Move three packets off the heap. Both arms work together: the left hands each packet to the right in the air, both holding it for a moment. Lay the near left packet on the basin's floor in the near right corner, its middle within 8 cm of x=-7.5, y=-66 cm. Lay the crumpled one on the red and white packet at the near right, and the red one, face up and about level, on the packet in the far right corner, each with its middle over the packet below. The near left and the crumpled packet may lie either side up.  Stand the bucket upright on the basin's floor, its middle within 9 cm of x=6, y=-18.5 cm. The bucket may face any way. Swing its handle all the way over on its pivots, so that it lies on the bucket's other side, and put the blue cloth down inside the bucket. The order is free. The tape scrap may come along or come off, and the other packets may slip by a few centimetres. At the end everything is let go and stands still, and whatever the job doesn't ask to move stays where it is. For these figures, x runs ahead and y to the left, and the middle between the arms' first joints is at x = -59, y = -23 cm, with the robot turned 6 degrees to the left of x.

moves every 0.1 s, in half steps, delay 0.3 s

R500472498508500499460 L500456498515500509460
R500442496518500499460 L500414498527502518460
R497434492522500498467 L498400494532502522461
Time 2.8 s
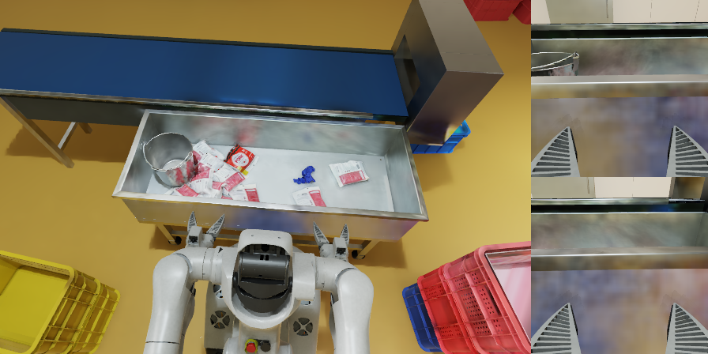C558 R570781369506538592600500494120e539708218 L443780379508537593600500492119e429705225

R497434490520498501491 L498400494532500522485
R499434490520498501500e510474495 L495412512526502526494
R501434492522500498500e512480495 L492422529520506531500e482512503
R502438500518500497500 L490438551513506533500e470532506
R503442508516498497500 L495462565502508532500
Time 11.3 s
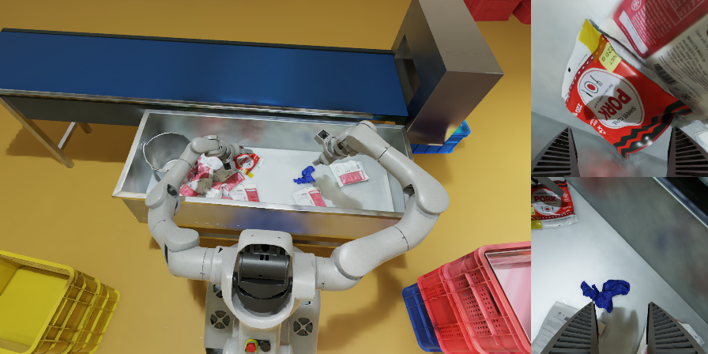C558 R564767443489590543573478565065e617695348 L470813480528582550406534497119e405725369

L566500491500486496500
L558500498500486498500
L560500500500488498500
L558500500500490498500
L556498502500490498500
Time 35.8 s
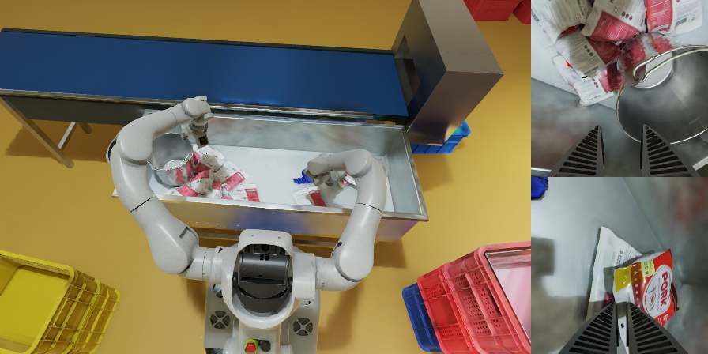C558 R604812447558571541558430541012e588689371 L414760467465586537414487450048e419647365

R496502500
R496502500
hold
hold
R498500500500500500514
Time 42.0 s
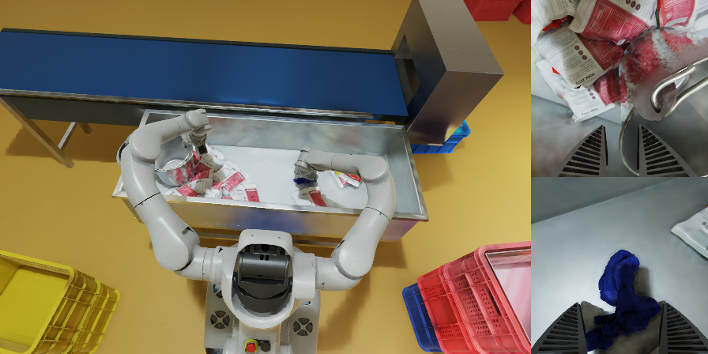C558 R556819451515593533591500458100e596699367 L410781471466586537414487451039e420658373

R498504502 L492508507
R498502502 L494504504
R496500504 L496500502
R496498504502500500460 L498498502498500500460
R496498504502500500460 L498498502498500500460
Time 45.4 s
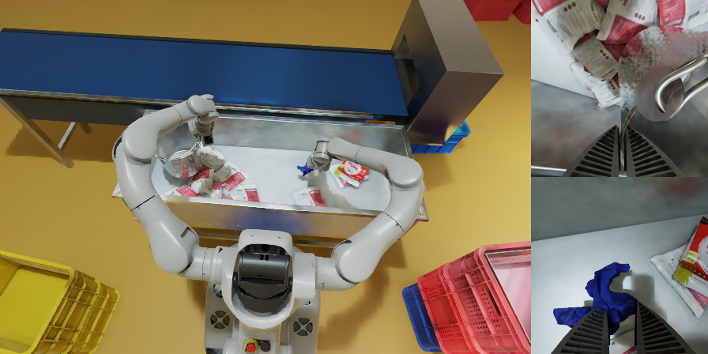C558 R566793447507593537598501478034e609685355 L425760470470587540409487461006e422647366

R539442489502478500490 L572490495502514502495
R527460492502486500490 L546492499502510502495
R529460492502488500490 L548492498502510500495
R533452487500482500490 L562492495502512500495
R539442489502478500490 L574492494502514502495
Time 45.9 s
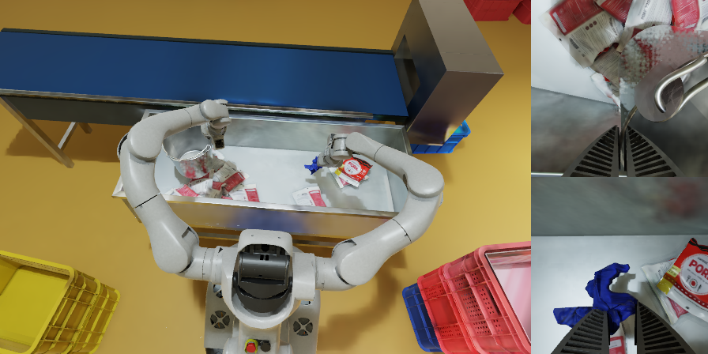C558 R573782445502592539600501494034e616681346 L439761467474587543406486470006e425646367

R530460494502486500490 L548494496502510502495
R527460492500488500490 L548496496502510502495
R533448489502482500490 L562496495502512500495
R539440489502480500490 L574496494502514500495
R525458492502486502490 L548496496500508502495
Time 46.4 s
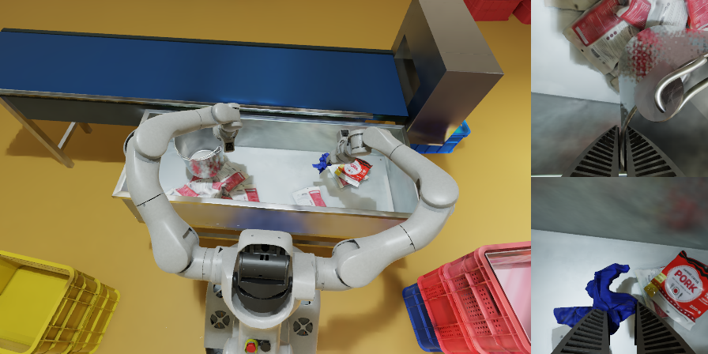C558 R580772442496592539600501509034e620679339 L453760465478586545403486479006e430644367

R525460492502486502490 L548498494500508502495
R533450489502482500490 L560496496502512502495
R537442487502480500490 L572496493502514500495
R523462490500486500490 L548496496502510500495
R510484495 L548496496500510500495
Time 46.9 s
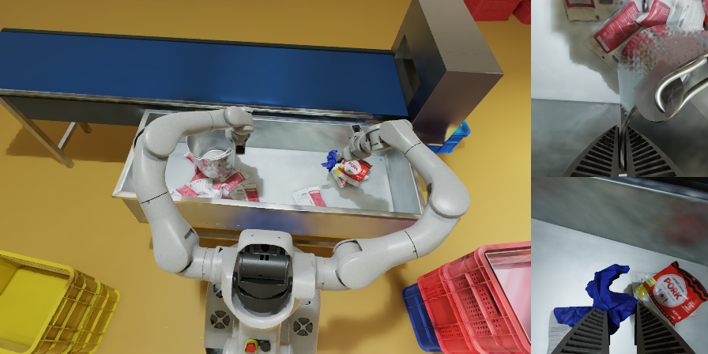C558 R588761439489592539597501525033e622678335 L468760463482586547402486488006e435644368

R504494500 L562496495500512502495
R502496502e498480494 L574498492502514502495
R500496502e497476492 L548498494502510500495
R495482510 L548496496502510500495
L562496495502512502495
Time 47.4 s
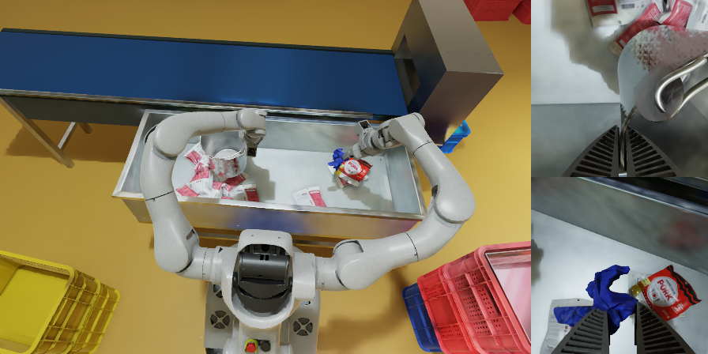C558 R592756437486592537594501533033e622677333 L484760461487586549401486499006e442644368

R502504498 L574496494502514502495
R502504498 L548496496500510502495
Re497478492 L548496496500510500495
Re497476492 L562496495502512500495
R499488508 L574498492502514500495
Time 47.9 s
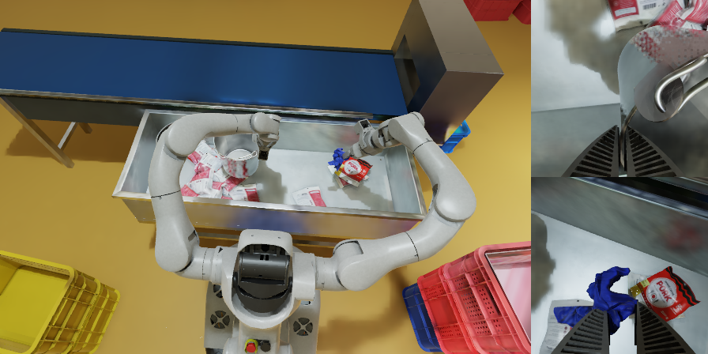C558 R592755438486592538594500533033e622675333 L499761458492586550401486508006e449645369

L548498496500510502495
R502504496 L548496498500510502495
R502504496 L562494495502512502495e525516506
L574496492502514500495e529518506
Re496480494 L542502497500510502495
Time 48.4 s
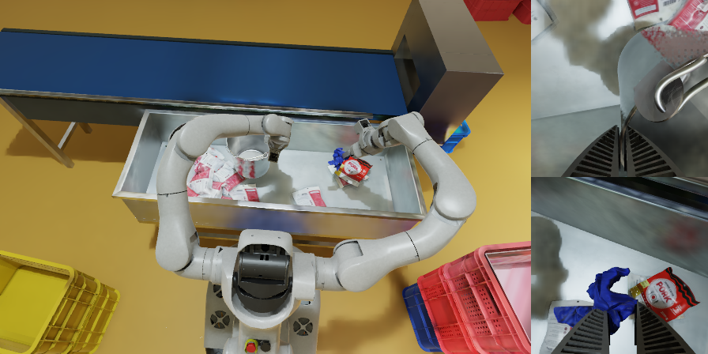C558 R592754438486591538594500533033e621672332 L513761456497586550402487517006e456647369

Re496478494 L546498497502510502495
R498490506 L564494497502512500495
L576496492502514500495
R502504498 L546498497502510502495
R502504498 L548498496502510502495
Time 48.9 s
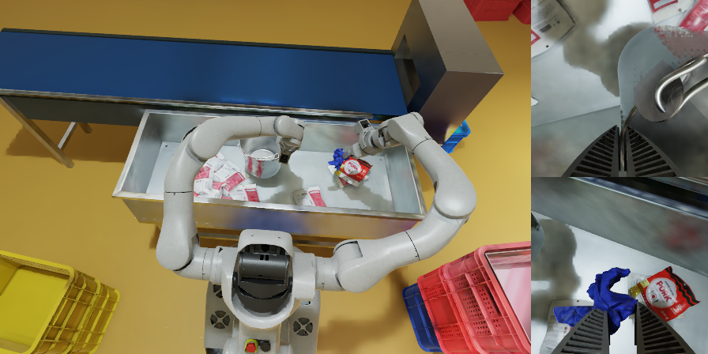C558 R592754438486591538594500533033e621670331 L528761454502586551405487527006e463650370

L562498497502512502495
L576500492502516500495e536532501
Re496484496 L548500494502510500495e519524507
Re496484494 L538516495500508502495
R498492504 L550526498500510502495
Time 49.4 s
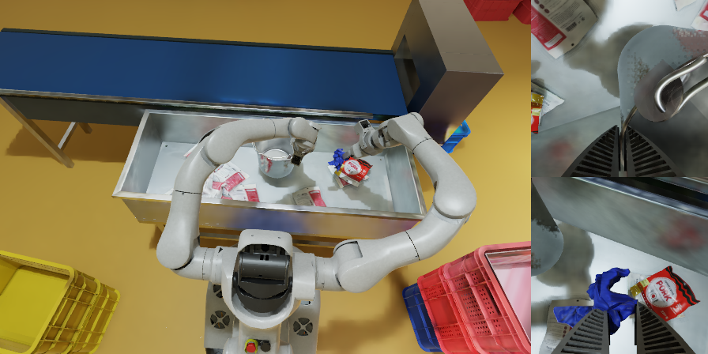C558 R592755438486591538594500533033e621669331 L544761452508586551408487537006e472654369

L558526494500510500495
L532540496502506502495
L510548501e499538520
L502546504e492538525
L500536500
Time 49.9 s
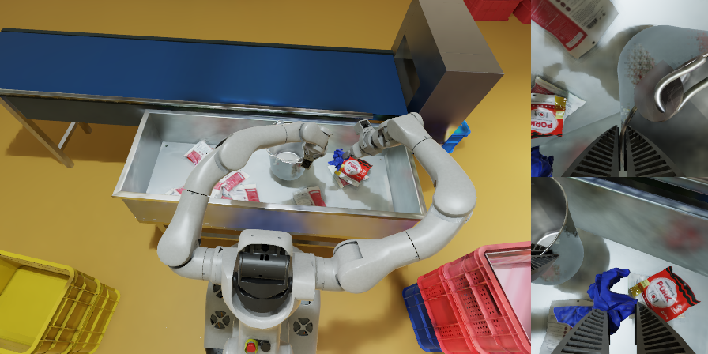C558 R592754438486591538594500533033e620668331 L556767450512586549411487544006e480662369

L498524504
L499518508
Re498488496 L498520506
Re496488496 L500516506e491518513
R498494504 L500508506e489516513
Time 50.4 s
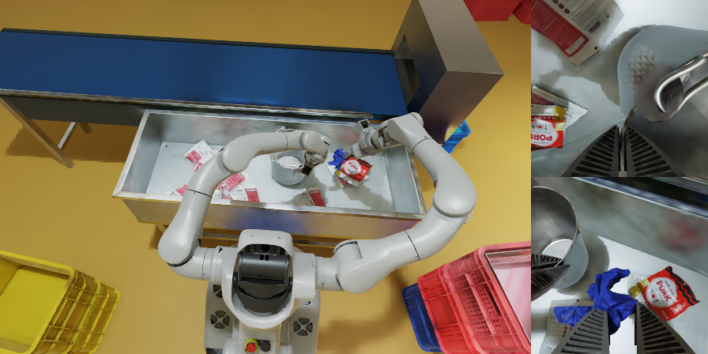C558 R592755438486591538594500533033e620667331 L557776449511586550412486545006e480669372

L494510504
L492506507
L495504508
L497506508
L497506508
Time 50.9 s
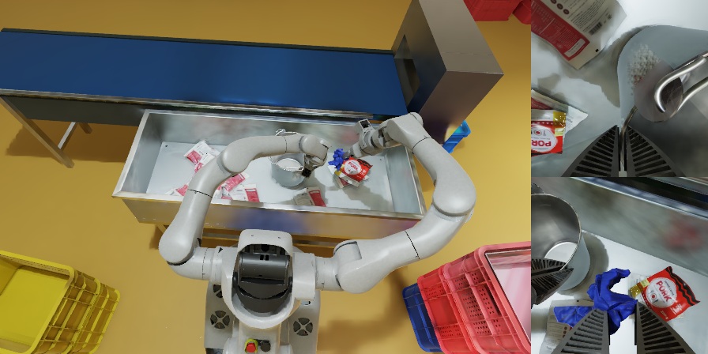C558 R592755438486591538594500533033e620666331 L558780449512586550412486545006e479672374

L499504508e491512509
L499498508e491508509
L494502504
L494498506500502500530
L496496504500502500530
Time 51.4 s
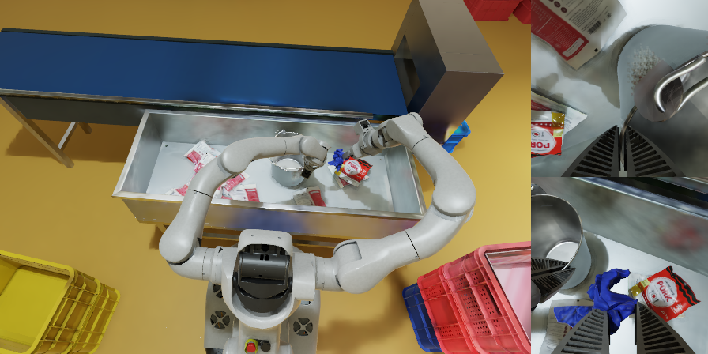C558 R592755438486591538594500533033e620666331 L558782449512586550412486545006e479674374

L498496502500500502520
hold
hold
hold
hold
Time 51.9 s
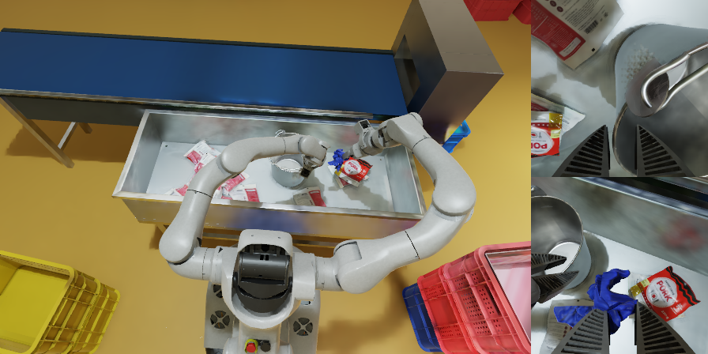C558 R592755438486591538594500533033e620666331 L557782450511586550412485545033e479674375

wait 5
L497454484500500500496
L494408470
L474398476497496492489
L456410481495492486492
L436442499490484479500
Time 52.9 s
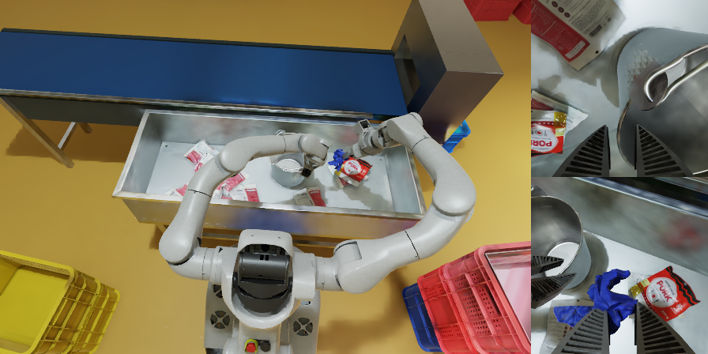C558 R592755438486591538594500533033e620666331 L557776447512586549412486545031e476672375

L427472510486480473500
L423488512482478469500
L424490508482478469500e378498505
L422492508482478469500e379506497
L423488510482478471500
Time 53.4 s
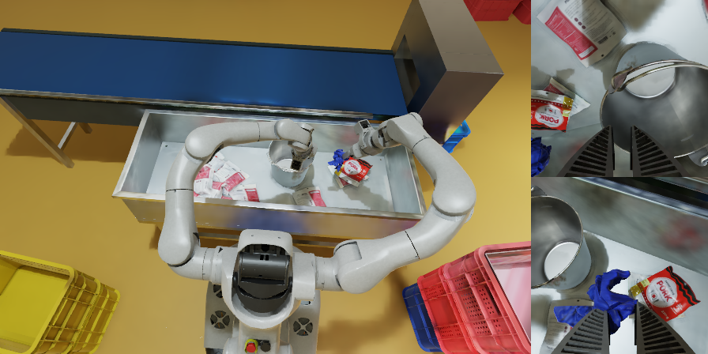C558 R592755438486591538594500533033e620666331 L545761443522588542407505536021e452661378

L422490508482478471500
L424492506482478469500
L424492506480476469500
L424494508480476469500
L424494506482478471500e405548461
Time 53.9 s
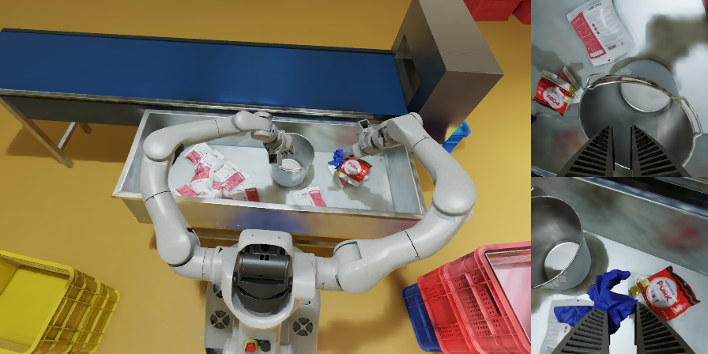C558 R592755438486591538594500533033e620666331 L528759443539586533408535516021e423664377

L422496502482480471500e411552457
L420506498480480471500
L424502500480480471500
L454500501489488483500
L464520505491490487500
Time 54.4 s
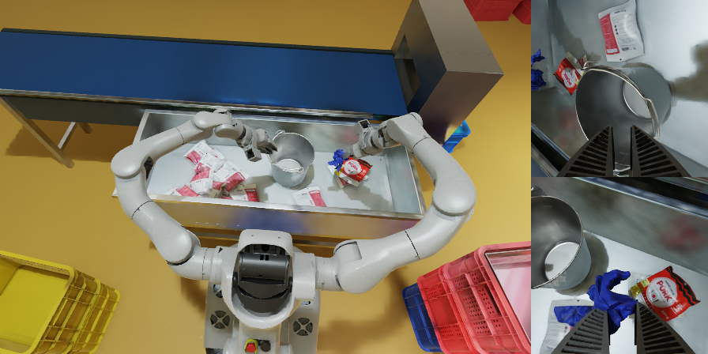C558 R592755438486591538594500533033e620666331 L510756444556578528420560492021e400673368

L470532502489490485500
L468534502489490489500
L486532501494494494500
L500530502
L502528502
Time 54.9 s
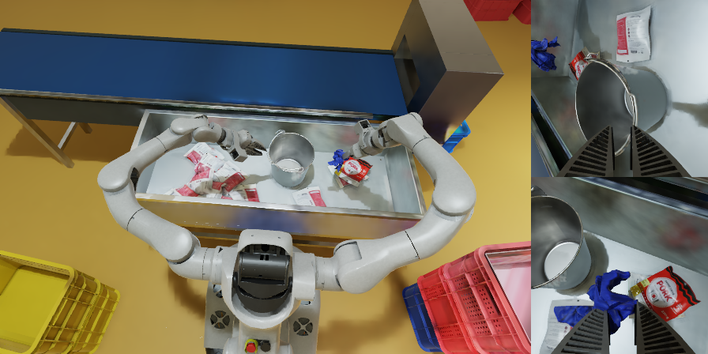C558 R592755438486591538594500533033e620666331 L500758445565571526433570477021e391679361

L500524504
L498522504
L498520504
L498518504
L498518504
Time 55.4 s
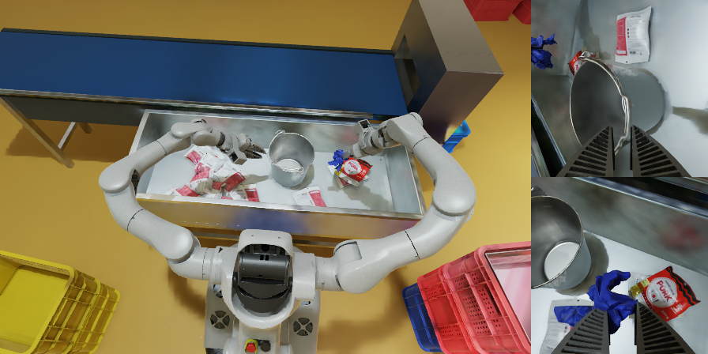C558 R592755438486591538594500533033e620666331 L500763445567570525435571475021e391681362

L500518504e500516502
L498516504e498514502
L496518500
L494510502
L494508502
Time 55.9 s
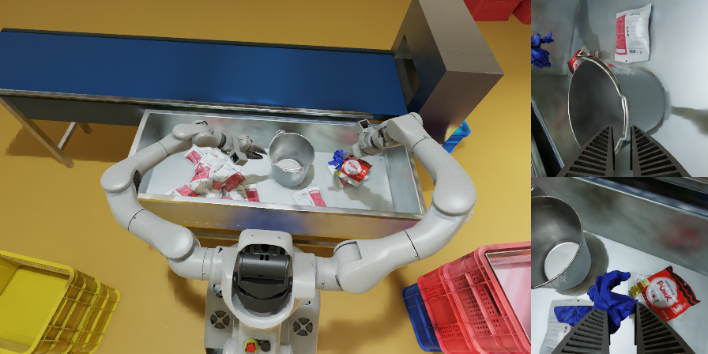C558 R592755438486591538594500533033e620666331 L501765445567570526435572475021e391683362

L494508502
L494508502
L496506502
L498504502
hold
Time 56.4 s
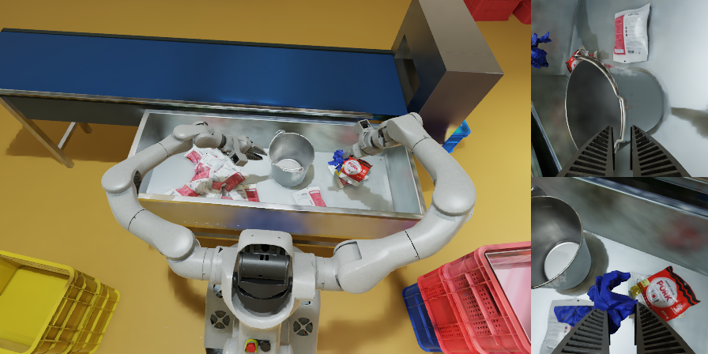C558 R592755438486591538594500533033e620666331 L501766445567570525435571475021e391684363

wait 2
L518522501500496500500
L534542501500492500500
L540540499
L534528501
L520514501
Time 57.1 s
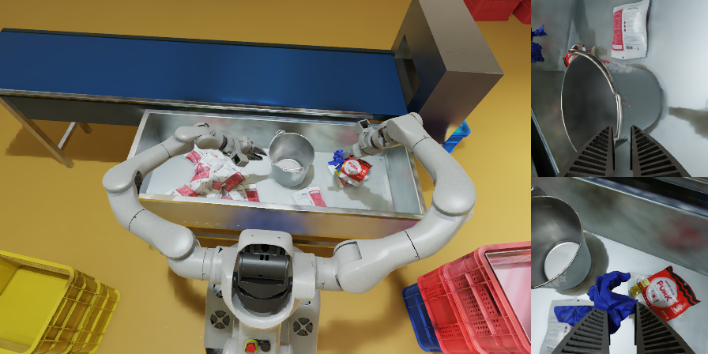C558 R592755438486591538594500533033e620666331 L502770447565571528435571473021e392685363

L508504501
L502498502500500498495
L502498500502500498495
L502498498500500500495
L504498498500500500495
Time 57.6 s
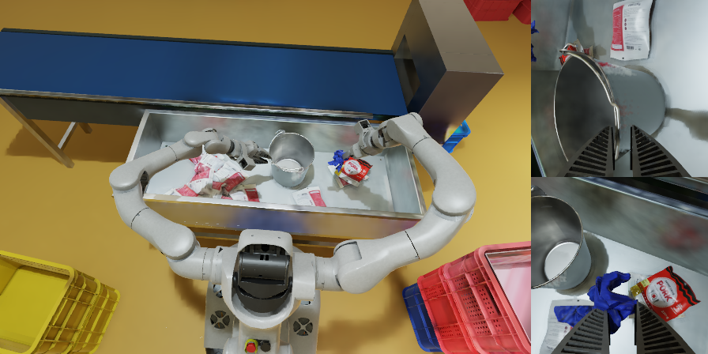C558 R592755438486591538594500533033e620666331 L507775447565571528435571472020e394687366

L504496500500500500495
L502496500500500500495
L500498498500500500495
L500500498500500500495
L500500500500500500495
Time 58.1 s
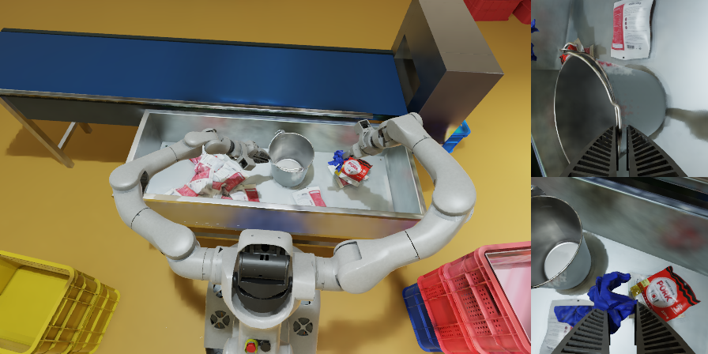C558 R592755438486591538594500533033e620666331 L507775447565570528435571472010e394687366

L500500500500500500495
L500500500500500500508
hold
hold
L498482500
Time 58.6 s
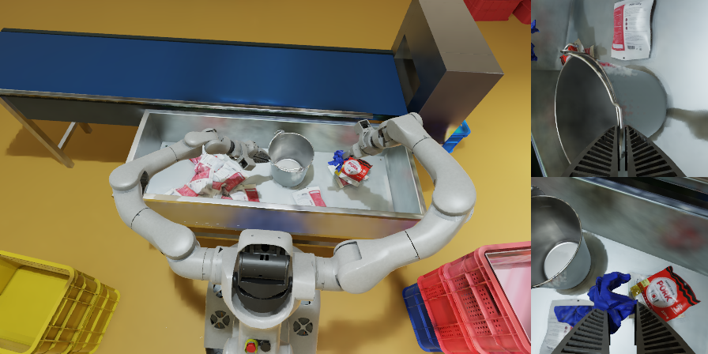C558 R592755438486591538594500533033e620666331 L507775447565570528435571472008e394687366

L496462498
L504438502
L508422503
L521412510e502484500
L531410514e511486507
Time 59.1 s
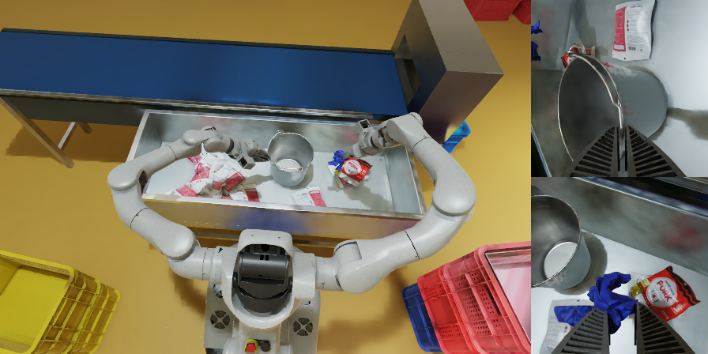C558 R592755438486591538594500533033e620666331 L506771446565571528435570471008e394685366

L543432517
L552434522
L565436531
L573444533
L573462533
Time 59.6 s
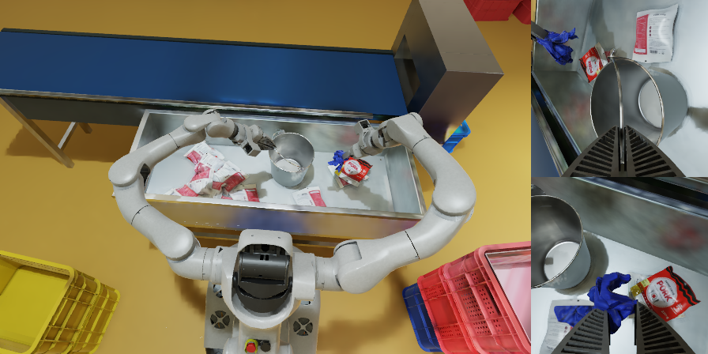C558 R592755438486591538594500533033e620666331 L513751449565571528435571472006e397680368

L570474531
L556484524e546506529
L556496522e548512526
L564506527
L554508524
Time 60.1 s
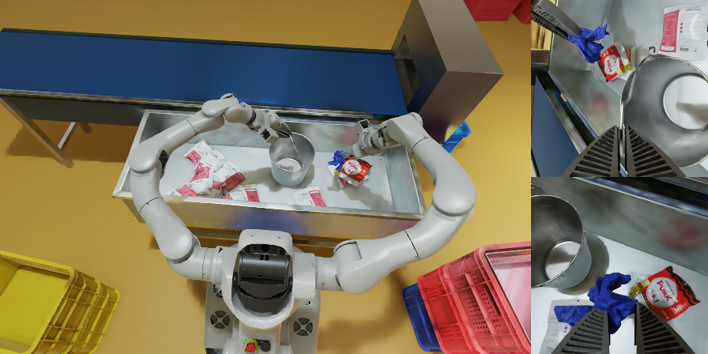C558 R592755438486591538594500533033e620666331 L530741456565571528435571472007e411676376

L554518522
L560526526
L552526520
L547536517
L550546520
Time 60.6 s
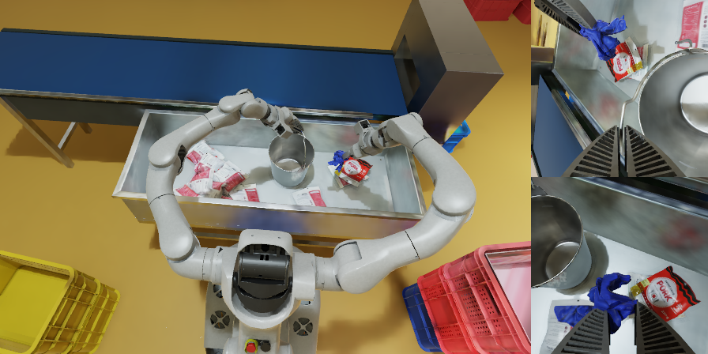C558 R592755438486591538594500533033e620666331 L544742463565570528436571472007e424678382

L541542515
L535550511e541532509
L535560511e543538509
L531558506
L520552502
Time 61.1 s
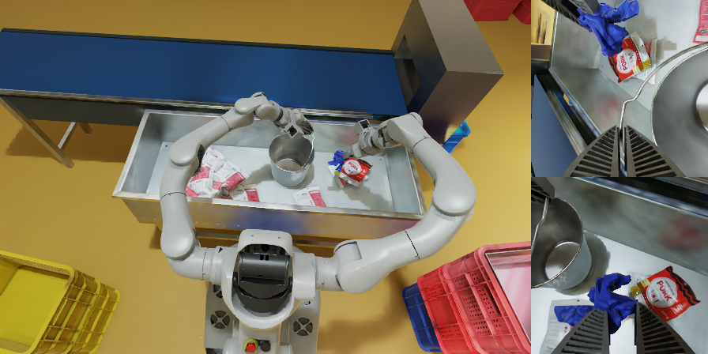C558 R592755438486591538594500533033e620666331 L555750468565570529436571472007e438681385

L512548503
L510542501
L508534501
L504524502
L502520500
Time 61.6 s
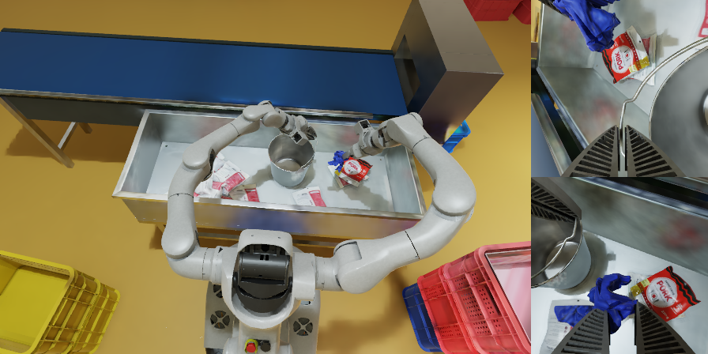C558 R592755438486591538594500533033e620666331 L560762470565570529436571472007e445688387

L502518500
L500518500
L500516500
L500514500
L502514500
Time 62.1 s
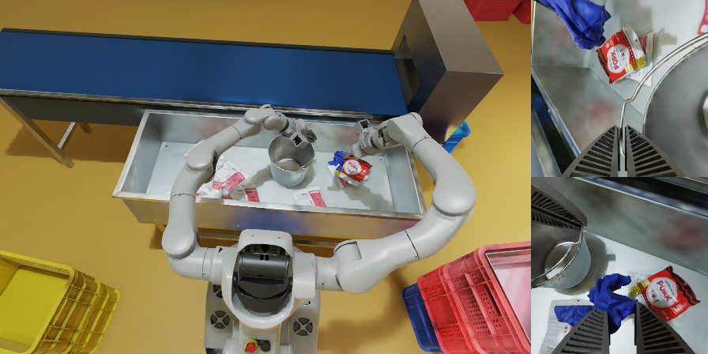C558 R592755438486591538594500533033e620666331 L561767470565570528436571472007e448690387

L502514500
L500512498
L500508498
L500504500
hold
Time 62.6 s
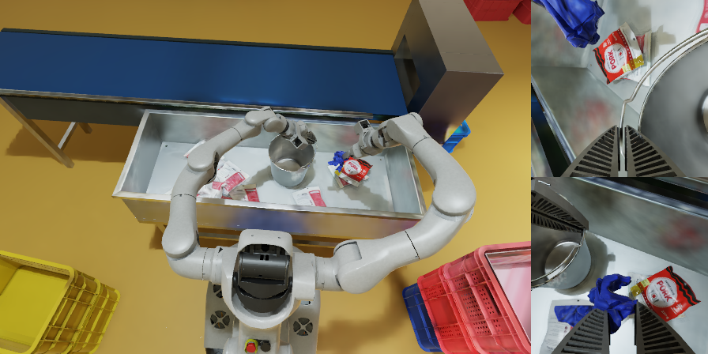C558 R592755438486591538594500533033e620666331 L561770470565570528435571472007e449691387

hold
L500502500500500500514
L500502500500500500513
L500502500500500500507
hold
hold
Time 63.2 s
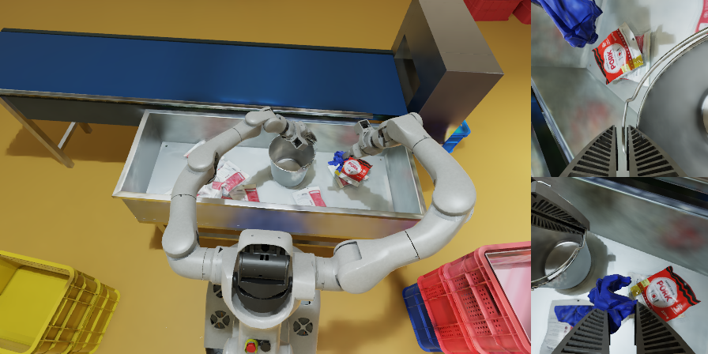C558 R592755438486591538594500533033e620666331 L561770470565570528435571472015e449692387

hold
L481478491500498500500
L461456485500494500500
L449440488500492500500
L465460495
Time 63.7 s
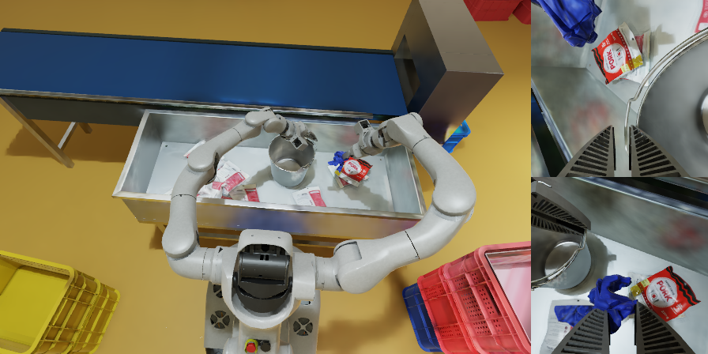C558 R592755438486591538594500533033e620666331 L561770470565571528435571472018e447691387

L457476493498486502500
L443480484496478504500
L431474483496474502500
R480498505 L429474483496474502500e430498481
R459496513500498500490 L426478481496474504500e438500481
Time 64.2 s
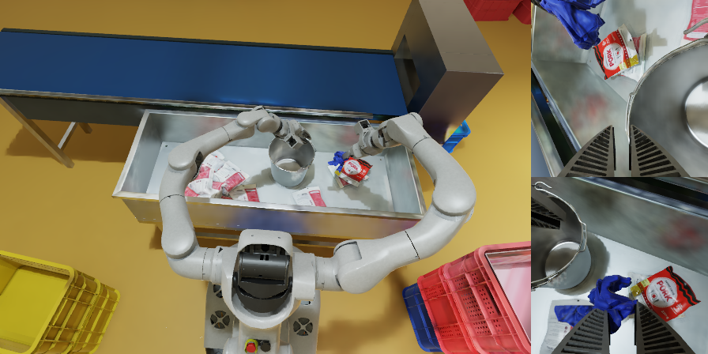C558 R592755438486591538594500533033e620666331 L551762466561572533437569466018e432688385

R451494516502494500490 L428488479496474504500
R451496514 L430484479496474504500
R447496514500496498490 L428480479496474504500
R449498514500494498490 L432476481498474504500
R449498514500494498490 L432478479496474504500
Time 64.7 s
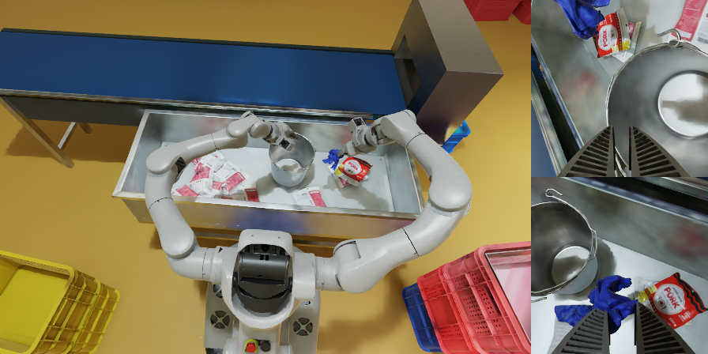C558 R584753440485591538594501534033e618664334 L534758461550575543444566451018e417686381

R449498516 L430478477496474504500
R451496516500496498490 L432480479496474504500
R451496516500494498490 L434484477496474504500
R445496516500494498490e478502532 L432488475496472504500
R451498514e480504530 L438490479496476502500
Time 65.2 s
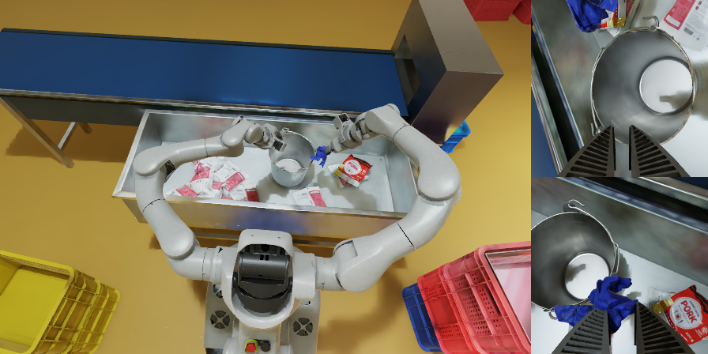C558 R571752443485591538592500538033e612660340 L516753456536578551454563437018e410682377

R454506507498496498490 L438490479498474504539
R449500512500494498490 L430494475496470504539
R453498512 L444492478498476504520
R451498514500496498490 L444496480498476504500e503460490
R443496516500494498490 L436500477496472504500e503446484
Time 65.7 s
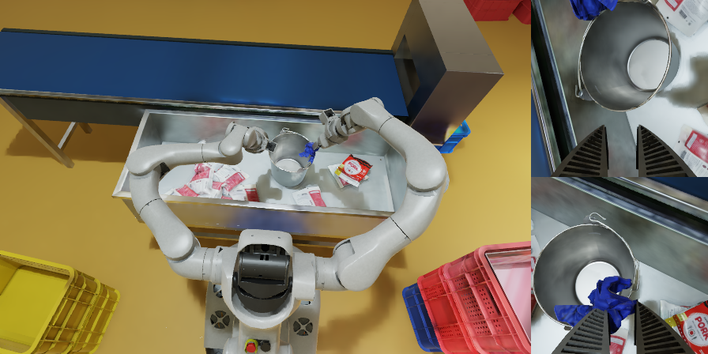C558 R558750447484591538591499542032e606659347 L499752450521581555468559426045e408677375

R451498514 L447488484500476504500
R453510514500496498490e472512532 L447484488502474504500
R447516518500496498490e469518536 L431484485502466506500e550364448
R459522509 L427482485502466506500e548382450
R475536508496496498490 L414484480503460508500e551394452
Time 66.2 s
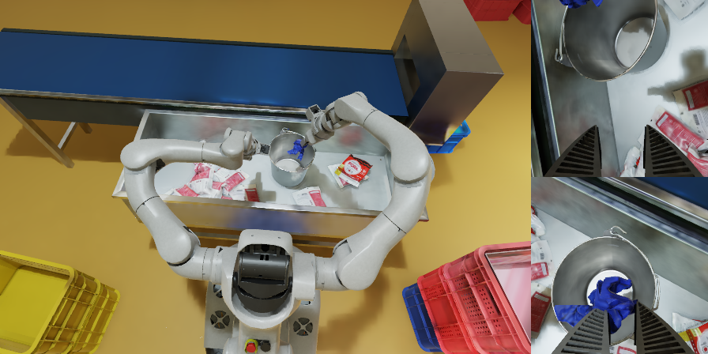C558 R545749451483591538589497546032e599657354 L486755444508584553481554418056e410665371

R481546509496496498490 L408486477503458508500e551412458
R486540507 L426488481502464506500e542436467
R492542507498500498490 L431490483502466506500e536456477
R497550510496500498490 L435494485500468506500
R501542508 L455500489500478504500
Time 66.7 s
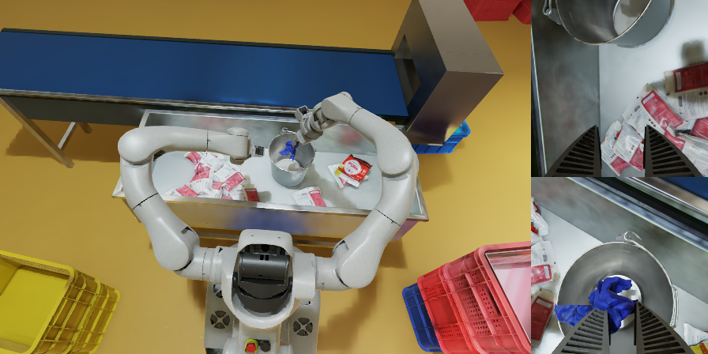C558 R537756454483592535588498548032e593662360 L472758439491586551498551414056e418647365

R500546506496500498490 L455504487500478504500
R501554508 L444510476496472504500e544462477
R500546504e497536516 L459502487498478504500e548460472
R500546504496500496490e495538516 L465494491502480502500
R502554504494500496490 L448506478498472504500
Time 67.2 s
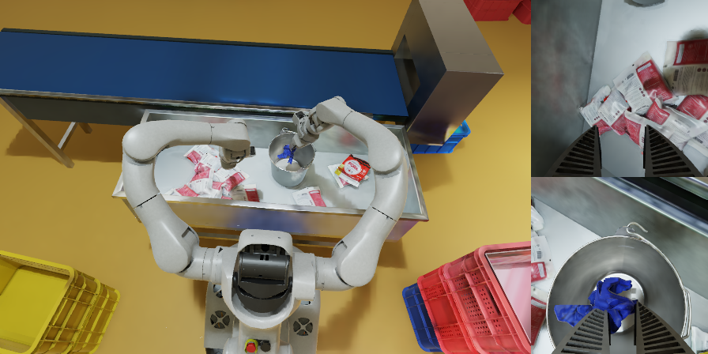C558 R536766457484593533588498548032e590667364 L455760433474586545519550415056e426640362

R504548500 L457506485498478504500e541480485
R500546502 L459506487498480504500e545480485
R499552508498500498490 L450510478498474504500
R498546504 L461508483498478502500
R500546504496500498490 L461514485498478502500
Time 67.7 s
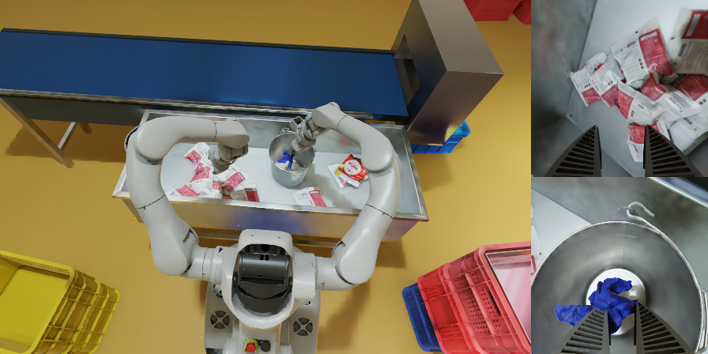C558 R536777458486594531588498548032e588674368 L442763428462585536535549420056e436635359

R502550506 L450526476496472504500e537506507
R502546504496500498490 L460524479498478504500e537506507
R500544504e485538513 L468530480498480504500
R500548504496498496490 L462544475496476504500
R502550498494500496490 L464550475496478502500
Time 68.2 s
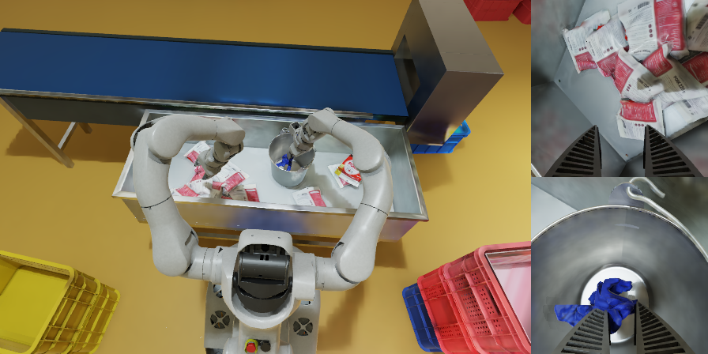C558 R536788460486595529588498548032e585681371 L429767422452584524550549429056e443635360

R500548500 L474556476496482502500
R502548500 L480564475496482502500
R502546502496498498490 L484566477496484502500
R500532502e484532507 L491546483498490502500e490532527
R500528498 L495538484498492500500e484528523
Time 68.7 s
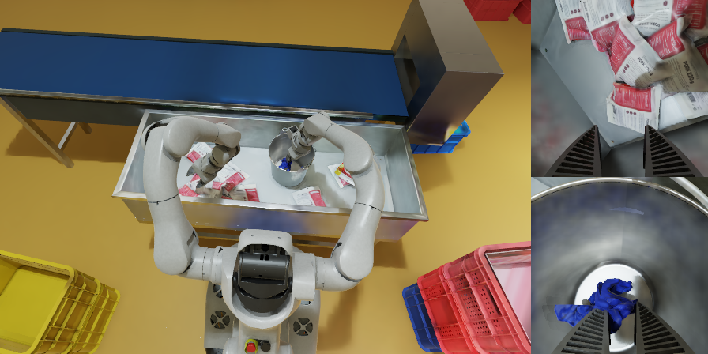C558 R536798462488596526588498548032e581689374 L420779417446583512561549438056e448641366

R502528496 L497540482498492498500
R504524500 L495536484498492500500
R500520502498500498490 L497530486498494500500
R500516502 L497524490498496500500
R502516496 L499518490498496500500
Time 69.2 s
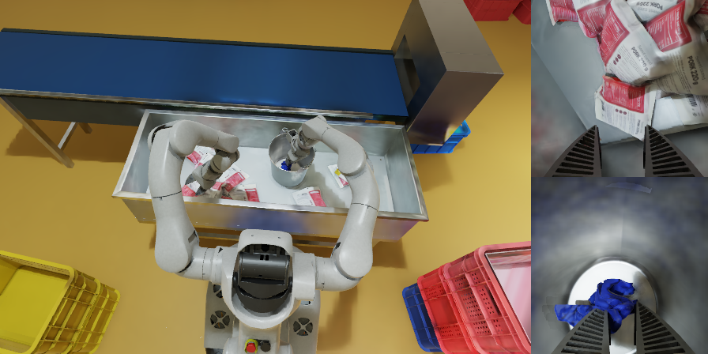C558 R536805462488596525588498548032e578695375 L418790413444582507566550443056e448649372

R506514496 L499516492
R506512498 L500514494500496500500e488512507
R504510498 L500512494e488510507
R504510498 L501512492
R504510500 L501512492498496498500
